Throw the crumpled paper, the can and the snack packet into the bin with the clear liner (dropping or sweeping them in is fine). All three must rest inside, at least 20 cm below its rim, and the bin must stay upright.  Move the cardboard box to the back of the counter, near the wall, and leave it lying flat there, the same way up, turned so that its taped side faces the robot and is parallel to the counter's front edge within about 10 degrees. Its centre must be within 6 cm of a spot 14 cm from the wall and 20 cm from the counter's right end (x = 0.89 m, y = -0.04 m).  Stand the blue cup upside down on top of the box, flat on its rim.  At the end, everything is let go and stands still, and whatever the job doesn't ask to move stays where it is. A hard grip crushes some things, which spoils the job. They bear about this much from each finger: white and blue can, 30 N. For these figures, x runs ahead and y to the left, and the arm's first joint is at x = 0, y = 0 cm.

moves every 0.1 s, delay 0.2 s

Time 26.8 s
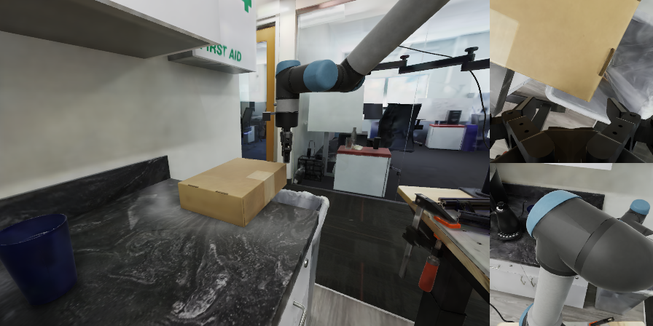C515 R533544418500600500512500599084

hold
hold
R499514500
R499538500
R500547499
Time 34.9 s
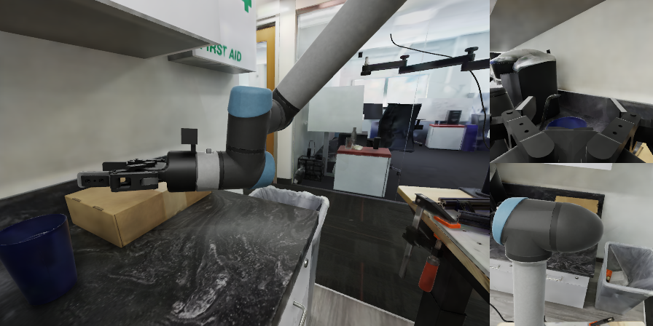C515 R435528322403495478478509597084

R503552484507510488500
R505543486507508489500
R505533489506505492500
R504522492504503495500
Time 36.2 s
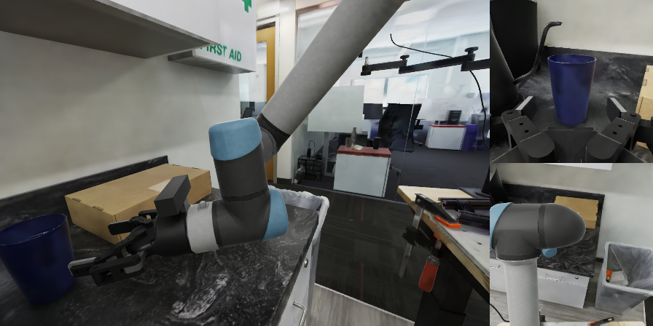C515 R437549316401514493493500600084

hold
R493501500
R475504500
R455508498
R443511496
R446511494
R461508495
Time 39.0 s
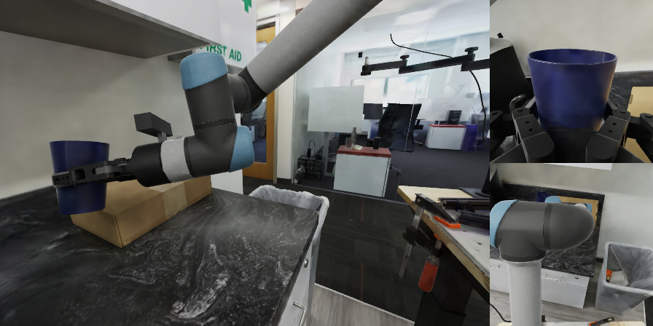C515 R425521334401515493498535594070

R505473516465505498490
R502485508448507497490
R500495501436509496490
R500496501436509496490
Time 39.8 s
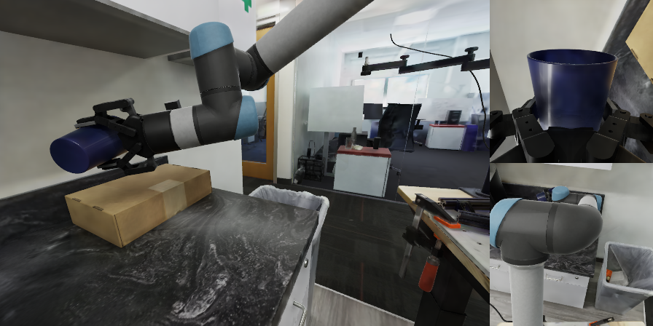C515 R427512340401514493515599496070

R500497500435509496490
R501497500436509495490
R501497500459506497490
R501497500483502499490
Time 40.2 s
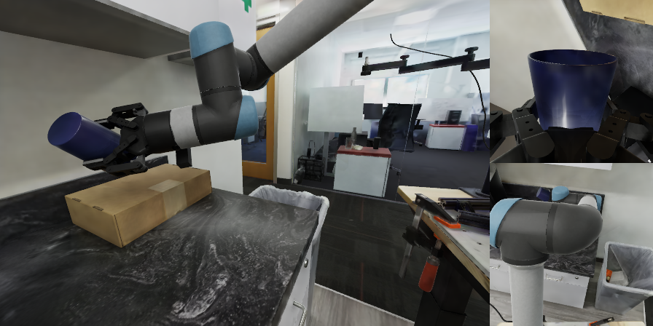C515 R427512340401514493515563424070

R500497501
R500497501
R500497501
R500498501
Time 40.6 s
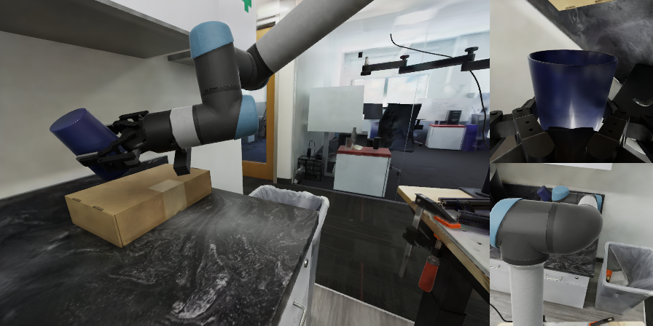C515 R427512340401514493514551415070

R500498501
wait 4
R499502503498501501490
R496509512494504503490
R493519524488507506490
R492530535482510508490
R493536542477510511490
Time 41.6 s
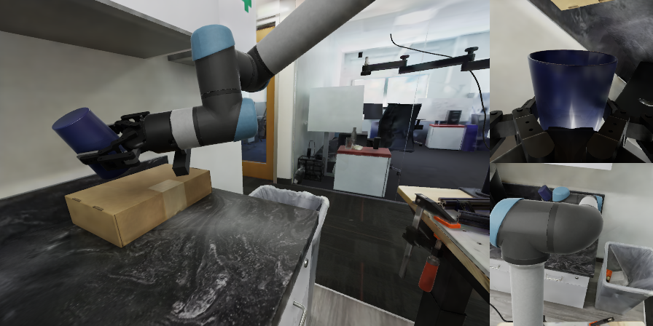C515 R426513344401510496508546412070

R497538544475510512490
R501537542475509513490
R504533536477507512490
R506528527481505510490
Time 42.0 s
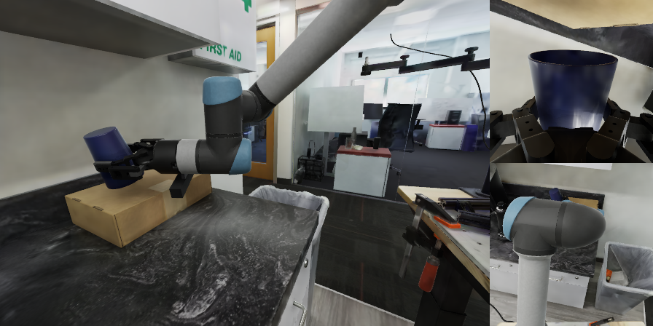C515 R424525361401492509490515402070

R505520517488503507490
R504513507494502503490
R502509502
R502508500
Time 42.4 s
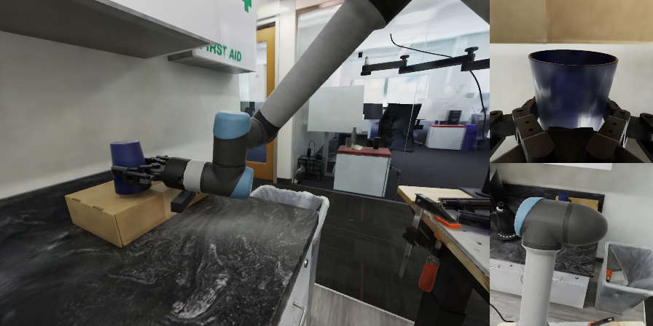C515 R425529366402485514486501401070

R501507500
R501507500
R501507500
R501505500
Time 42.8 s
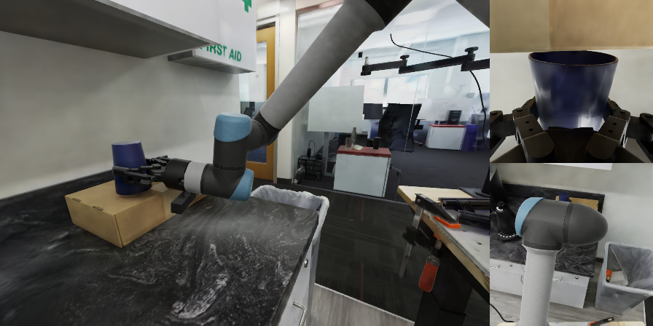C515 R425530366402485514486500401070

R500502500
hold
hold
R500500500500500500515
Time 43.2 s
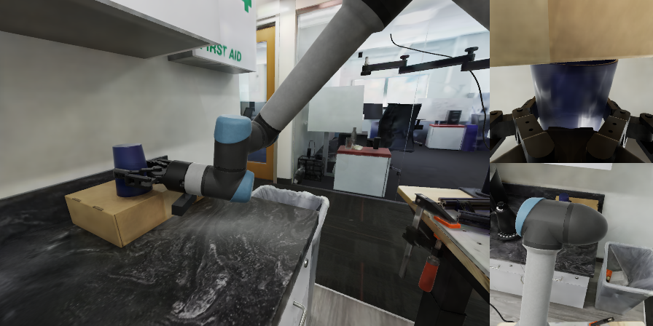C515 R425531367402486514486500401070

R500500500500500500515
R500500500500500500515
R500500500500500500509
R510493498
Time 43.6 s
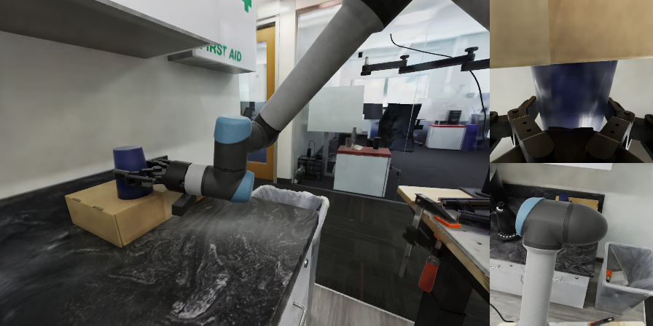C515 R425531367402486514486500401085

R520486497
R536475495
R544467494
R546465493
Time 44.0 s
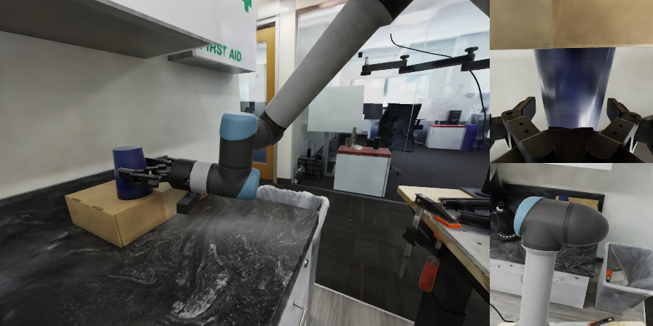C515 R431528366402486514486500401085

R541467494
R524480497
R510489499
R500496500
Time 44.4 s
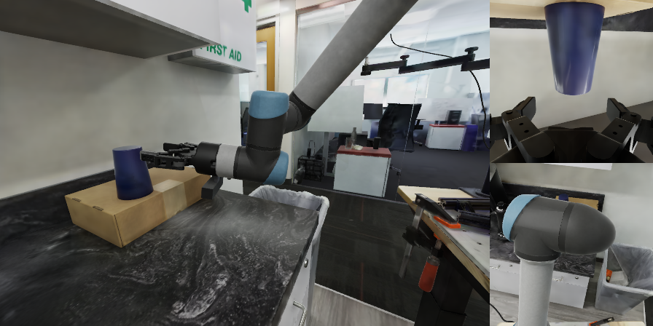C515 R446518364402486514486499401085

R500496499
R500496499
R500497500
hold
hold
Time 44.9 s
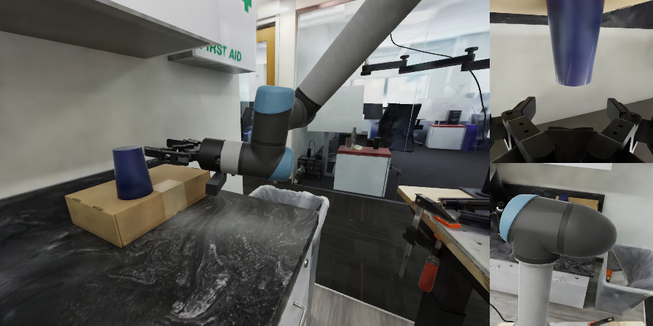C515 R446517364402486514486500401085

hold
hold
hold
hold
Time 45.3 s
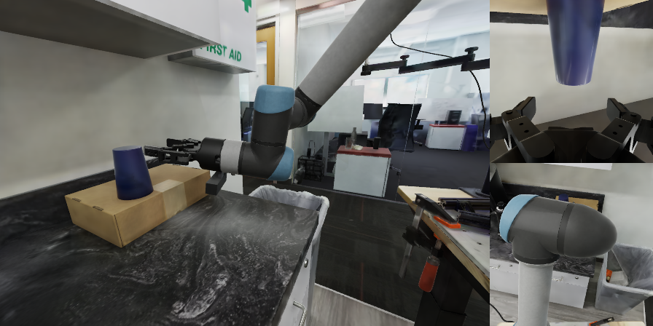C515 R446517364402486514486500401085

hold
hold
hold
hold
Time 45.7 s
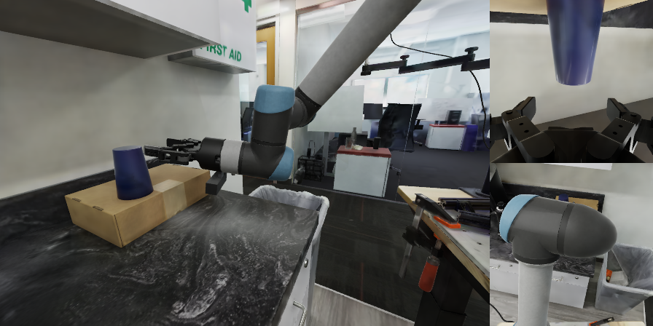C515 R446517364402486514486500401085

hold
hold
hold
hold
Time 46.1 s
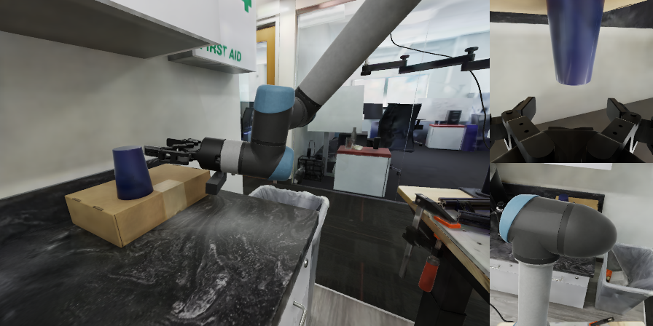C515 R446517364402486514486500401085

done
